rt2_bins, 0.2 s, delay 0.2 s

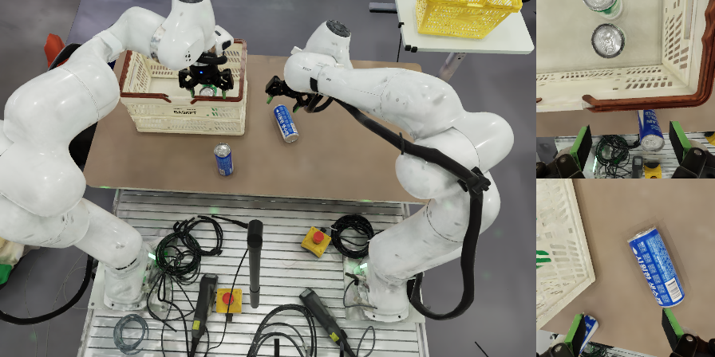R 468 -53 144, -3 37 -93, -7 -93 -36, 87. L 423 166 237, 0 0 -100, 2 -100 0, 88. Camera -268 -20 1130, 43 0 -90, 4 -100 2

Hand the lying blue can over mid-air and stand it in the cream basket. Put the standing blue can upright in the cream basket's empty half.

0 128 122 117 111 123 147 0 107 120 122 128 128 128 0
